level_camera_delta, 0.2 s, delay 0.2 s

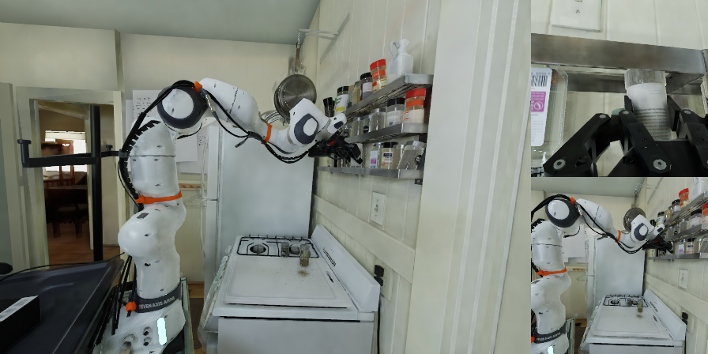R 379 -28 743, 80 57 19, -24 1 97, 36. Camera 506, 0 8 100, 100 -5 0

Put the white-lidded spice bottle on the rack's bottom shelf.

R507503507501498501516
